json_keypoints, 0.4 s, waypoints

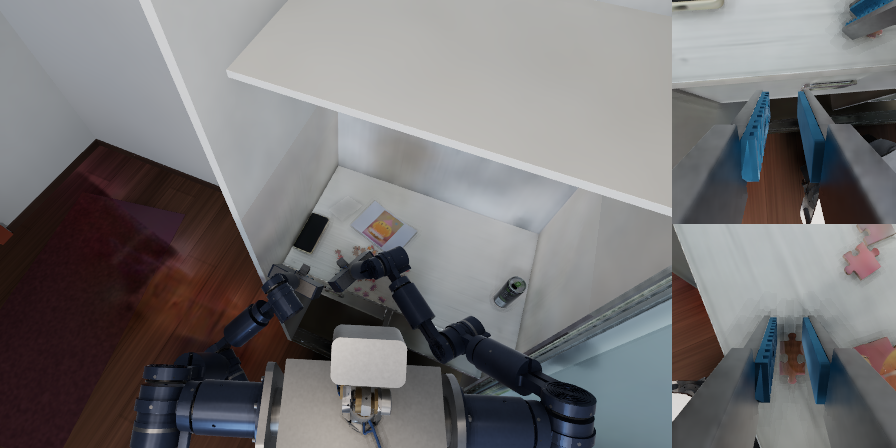R 496 63 17, 32 34 -88, 72 -70 -1, 16. L 445 169 70, 43 -21 -88, -43 -90 1, 17. Camera -83 37 1326, 51 3 -86, 5 -100 -1
{"right": {"points": [457.6, 21.7, 122.5, 483.4, 75.3, 16.7, 509.1, 50.2, 16.4]}, "left": {"points": [393.2, 194.7, 175.2, 436.9, 152.7, 70.0, 452.8, 186.1, 69.8]}}

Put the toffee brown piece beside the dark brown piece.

{"right": {"points": [456.5, 22.3, 125.8, 482.7, 75.3, 19.9, 508.2, 50.4, 19.8]}, "left": {"points": [393.3, 194.6, 175.5, 437.3, 153.3, 70.2, 452.6, 185.4, 70.0]}}
